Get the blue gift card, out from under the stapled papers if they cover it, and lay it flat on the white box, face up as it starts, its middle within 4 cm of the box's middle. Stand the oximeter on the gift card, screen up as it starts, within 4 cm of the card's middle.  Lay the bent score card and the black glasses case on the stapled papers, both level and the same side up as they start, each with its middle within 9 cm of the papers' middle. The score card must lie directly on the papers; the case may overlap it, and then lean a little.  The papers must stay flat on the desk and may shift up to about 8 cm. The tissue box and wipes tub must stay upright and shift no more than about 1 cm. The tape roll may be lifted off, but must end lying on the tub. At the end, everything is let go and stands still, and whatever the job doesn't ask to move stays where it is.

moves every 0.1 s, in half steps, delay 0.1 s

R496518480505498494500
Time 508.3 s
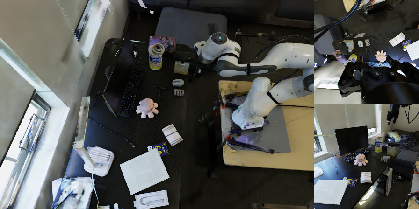C564 R557769443485598516472511405088e681698393

R492536461509496489500
R482568426519492480483
R475590403525490472483
R472594402527490473485
R471588411528488477495
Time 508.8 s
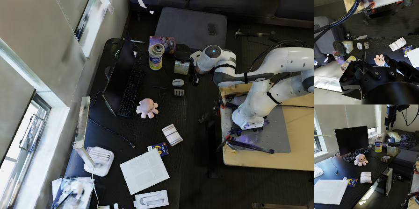C564 R555780429495597524479523405071e676696392

R476568436523490485500
R477552453518492490500
R476554449520490492489
R474562437524488490489
R472568429525486492491
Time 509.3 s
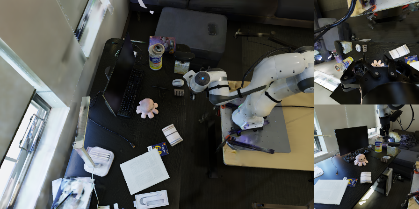C564 R553792417503593537489537408060e665693391

R471570427525484494500
R471560440522486497500
R474552449518488499500
R471558440520484498489
R465566425523480499489
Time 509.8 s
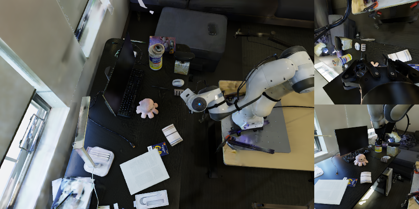C564 R550803405502586551499551414057e654692390

R463566421523480499491
R465564425519482500500
R467558433515484502500
R467552441515484502500
R464566423520476502486
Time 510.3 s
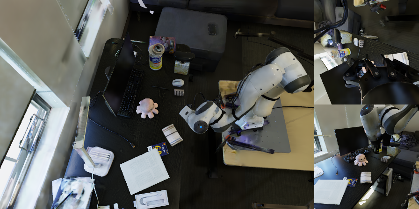C564 R547814394495579560509561421048e641693390

R463582405525470505486
R460600385527462506489
R459614372530458508500
R460612385526462509491
R461606399521466508491
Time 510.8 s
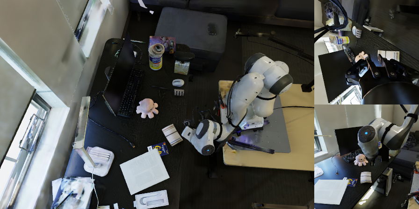C564 R542829376475569568524572435035e622698388

R465586427514476506491
R468564449510482505500
R469564455511484507500
R468568451509484508500
R473576446509488508500
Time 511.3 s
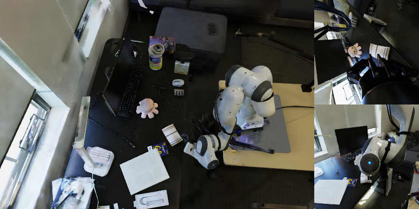C564 R539845363462563567532577446025e603709383

R475580445506494505500
R478558461506500505500
R480534477505502503500
R480512489504502505500
R482498495504500505500
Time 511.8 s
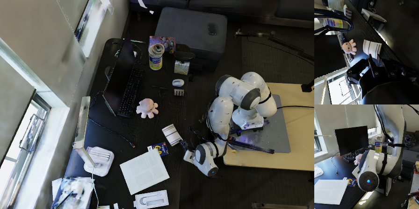C564 R537857356459562567534578448025e594719378

R485492498504500505500
R489492499504500505500
R491494499
R496498499
hold
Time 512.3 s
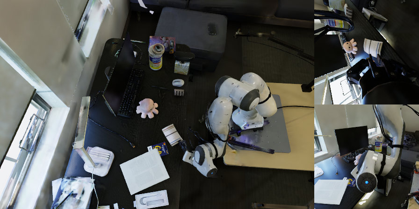C564 R535856355458561567532580449025e593720377

hold
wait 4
R496522501
R490546503
R489560505
R490570503
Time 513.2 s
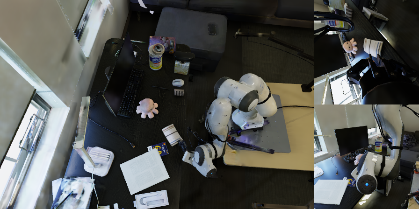C564 R534858356457560568532580450025e592722376

R494564500
R496556495
R498548492
R497542490
R498530492
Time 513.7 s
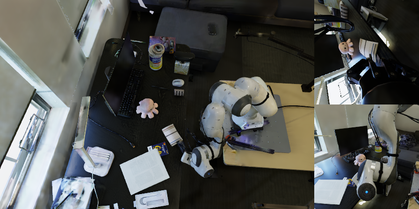C564 R533869357457559568532581450025e587729374

R498520492
R498510494
R498504494
R500504494
R501504496
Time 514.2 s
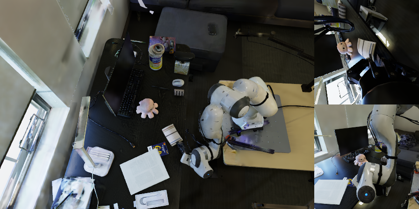C564 R533871357457559568532581450025e586731373

R501504496
R501504496
R501504496
R501504498
R501504498
R501504498
R501504498
R501504498
R501504498
R502504499
R504504499
R504498499
R504490499
R504490499
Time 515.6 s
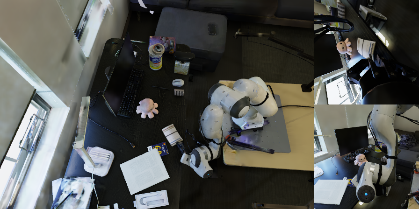C564 R533871356457560568532580449025e586731373

R504490501
R502492512
R498492520502502501500
R494492527504504501500
R493494531504506501500
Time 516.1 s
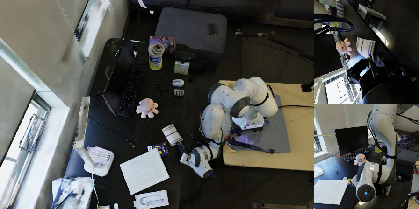C564 R532871356457560567532580448025e586731373

R492494534504506501500
R492496534504506501500
R492496534504508501500
R490498535504508501500
R489498533504508501500
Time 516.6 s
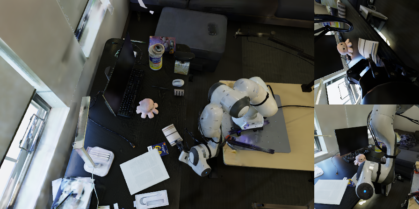C564 R530871360458559569530581449025e586731374

R491500532502508499500
R495500525502508499500
R498500520502506499500
R500500515502506499487
R502498512502504499487
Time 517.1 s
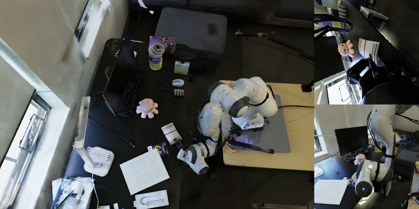C564 R529871363459559570529581449024e586731375

R502498512502504499477
R504498511502504499486
R503478510509502503488
R502460508517500507490
R502442508524496511490
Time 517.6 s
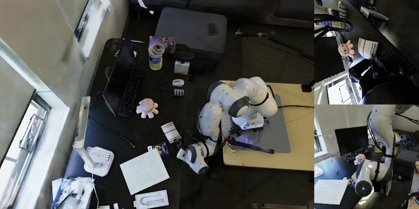C564 R528870364459557571528582450009e586731374

R503430503527494515490
R501420498530492516491
R499414498531490518492
R499430498523492514493
R500448500516494510494
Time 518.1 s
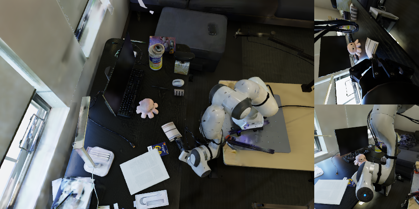C564 R529861364454544577523590462005e588730371

R499462504511496507495
R500468506508498506495
R500470506508498506495
R501476504507496504496
R502482499
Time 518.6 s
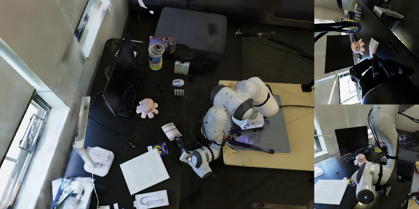C564 R528858365452540578521591466004e589729370

R502490499
R500496500
hold
hold
R498504501
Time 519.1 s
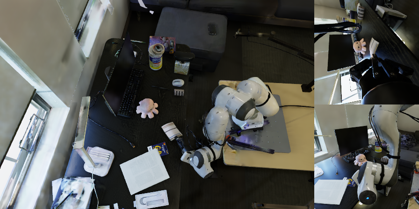C564 R529856365451538578521592468003e590728369

hold
R498504499
R498504499
R498504499
R498504499
hold
R488486483498492499496
R477470467498486499496
R462462443499472498496
R451458423499462498496
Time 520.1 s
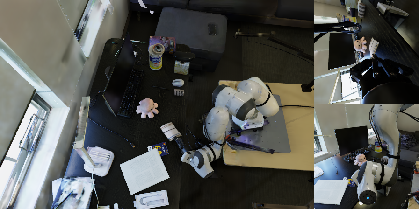C564 R526855363447538576521593469003e591728369

R435472398497448497496
R426486382496440495496
R420496374498434494496
R415500373500434494496
R412502370501434496496
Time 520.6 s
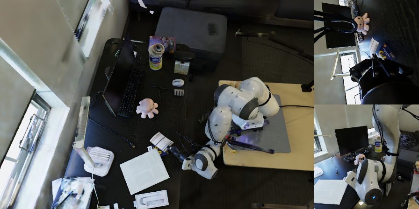C564 R511850341422537550531593479003e593726368

R409504367501434496496
R408506365501434496496
R408512363501434496496
R415518373500436494496
R421524384502438493496
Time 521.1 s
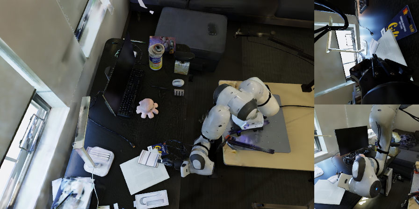C564 R495847317408536512536593495003e591728369

R436544409501456489496
R449562428502474485496
R462580445500488481496
R473590454500494481496
R483588465500498481496
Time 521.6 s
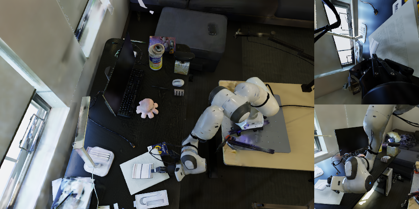C564 R486854305409541496541591503003e587735368

R493582477499498482496
R500574481498500480496
R509576487497500478496
R510568491497502478496
R508560493496502480495
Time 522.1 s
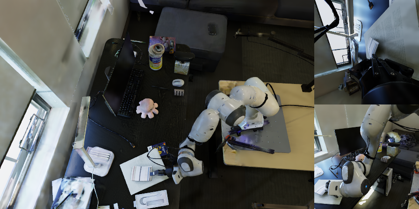C564 R485862303411545495545589505005e584741367

R507552496495502483495
R508548498495502485495
R508546498495502485495
R508544498495502485495
R508540500496502487495
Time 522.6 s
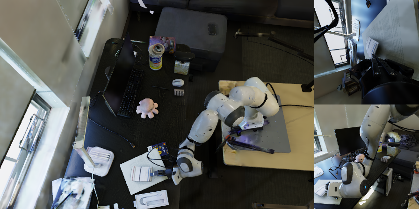C564 R486865302412548495548588504006e583743367

R504530501497502490494
R503516503
R501506502
R499498502
R499494502
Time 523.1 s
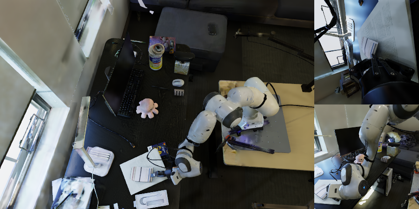C564 R486869302415552495552586503007e582745367

R499494502
R501494502
R501494502
R501494502
R501494502
R501494502
R501494502
R502494501501500502518
R502494501501500502518
R502494499501500502517
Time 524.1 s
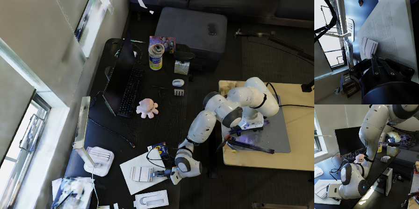C564 R486869302415552495552585503016e581746367

R499490498501500502509
R498490494
R499490496
R497490497
R498490499
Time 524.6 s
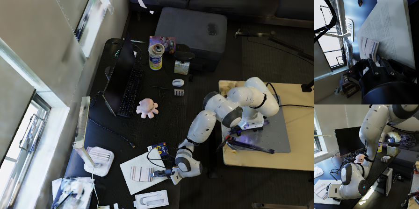C564 R487870302415553495552585503025e581745367

R498490499
R498492501
R500496500
hold
hold
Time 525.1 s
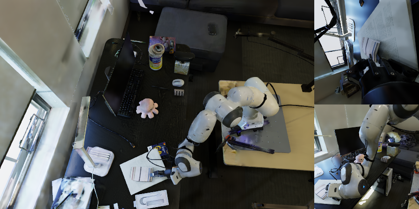C564 R486868302415552495552586503025e582745367

hold
hold
hold
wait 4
R515494502500500500507
R532486503500500500507
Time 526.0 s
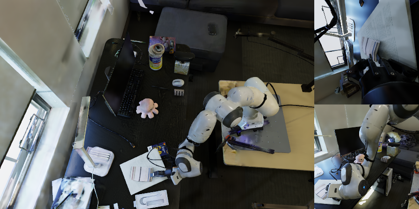C564 R487868302415552495552586503027e582744367

R544474506501502496506
R550462508500504492500
R550432518499514477500
R551410528499520463500
R542418535495522457500
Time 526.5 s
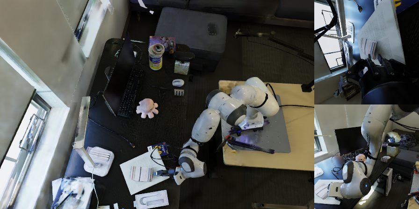C564 R494862304419559503559581500032e585737369

R531434539492520459500
R519464540489516466500
R513492536489514470500
R511504534486518469500
R509508535483522465500
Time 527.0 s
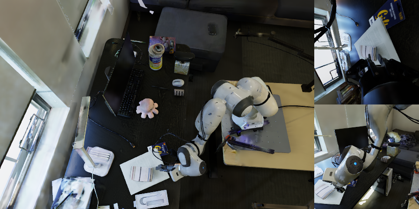C564 R498854312434574512573567487032e589727375

R505502530482520470500
R499498525482518474500
R498496521480518477500
R500496521481518479500
R499494532475526474508
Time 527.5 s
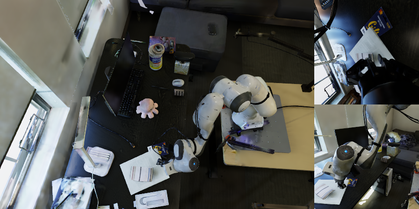C564 R499855318449585516580553472032e587726380

R498492542468536472508
R496490547467538473507
R493490546466536477500
R494490535471528486500
R496492522476522491500
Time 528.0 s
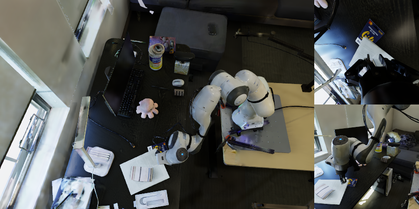C564 R500855328468594513578534447041e586725389

R498496520475524493500
R496498520473530494500
R494508535465544496508
R492518549459556496508
R492528561456564501506
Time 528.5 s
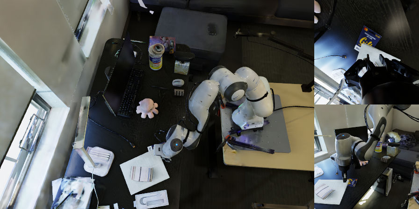C564 R501857335477597504564518426050e585725395

R490534570457568505500
R492532561464560507500
R494524550469550507500
R493510525479532506500
R492498507487518506500
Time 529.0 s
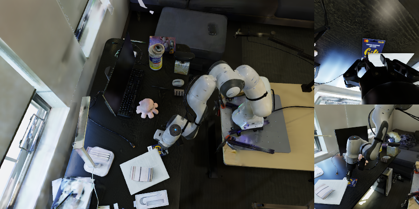C564 R502864347476597494534502406049e585725401

R489490497492508507500
R487488491494504506500
R488488493494502508500
R488488495496502507500
R489490497497500505500
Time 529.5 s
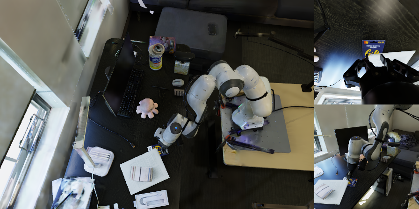C564 R501864347474596492531500405049e585725401

R492494500
R496496499
hold
hold
hold
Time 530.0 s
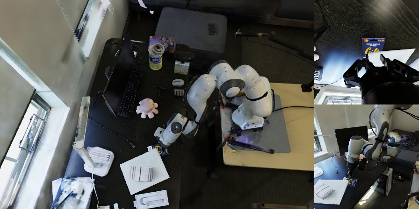C564 R500863347473596491531500405049e585725401

hold
R499522502
R497540503500502500500
R496552501
R496558495
R493556490
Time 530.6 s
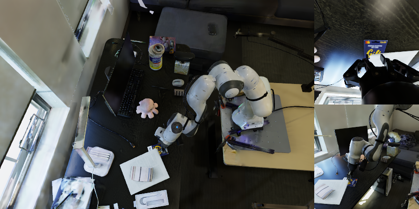C564 R501866349472596492530501405049e584726401

R490550488
R488548489
R486546490
R486536490
R486528488
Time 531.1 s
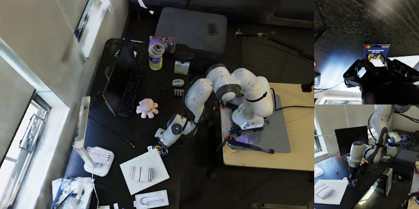C564 R502873349473596492530501405049e582730399

R486520488
R488516489
R489514491
R491514490
R491514492
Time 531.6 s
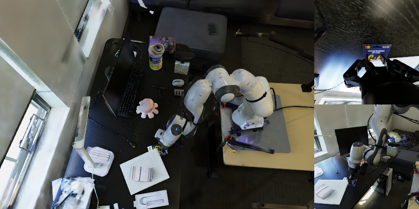C564 R501874348473596492530501405049e581732398

R494512494
R499512496
R502512499
R504512501
R507512502
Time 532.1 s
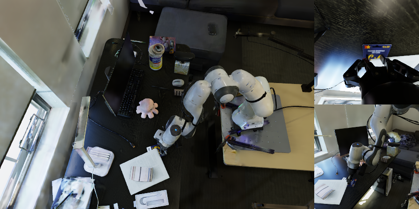C564 R499874347472596491530500405049e580732397

R507510502
R507510502
R507510502
R507510502
R507510502
R526508504501510496500
R544504507501520496500
R555504508502522493500
R568504511503520491500
R586504514503522489500
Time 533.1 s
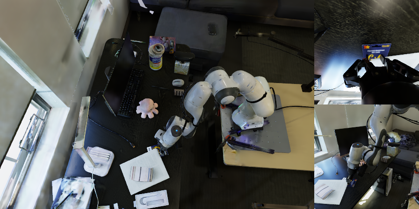C564 R501874346471595493522500402049e581731394

R598504518503526489500
R608504519503530489500
R615504519503532489500
R618504516503534491500
R620504516503534491500
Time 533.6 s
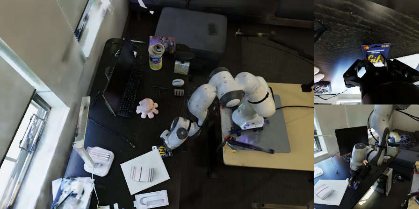C564 R511874346473596497506499400049e585726388

R619504514503534491500
R619504512501534491500
R606504511502530493500
R596504513502524493500
R591504510500522494500
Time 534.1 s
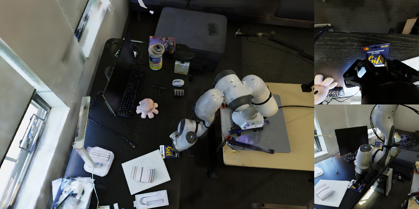C564 R525874345474596503487500401049e591721381

R586504509500520494500
R583504510500518494500
R570504510500512494500
R564504510500510494500
R560504511500508494500
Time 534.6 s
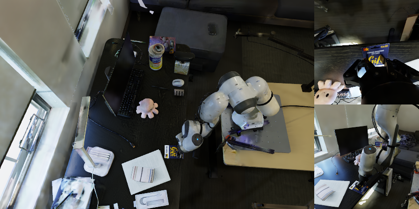C564 R532874344474596505480500402049e594719377

R560504511500508494500
R559504509500508494500
R559504509500508494500
R559504509500508494500
R555504510500506494500
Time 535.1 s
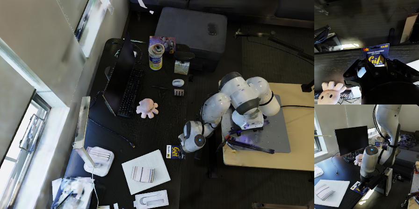C564 R535874344474596506476499403049e596718375

R549504510500506494500
R545504511500504494500
R541504512501504496500
R539504511
R537504512500502494500
